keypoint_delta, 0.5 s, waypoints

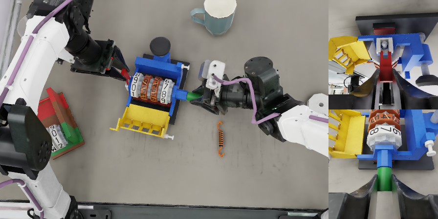R 18 806 296, -91 33 24, 25 -2 97, 22. L -161 756 343, 26 96 -6, 27 -1 96, 20. Camera 891, -7 95 31, 100 7 0

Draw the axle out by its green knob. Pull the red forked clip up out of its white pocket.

R527499492503502504501504495 L500500500499500495501500505
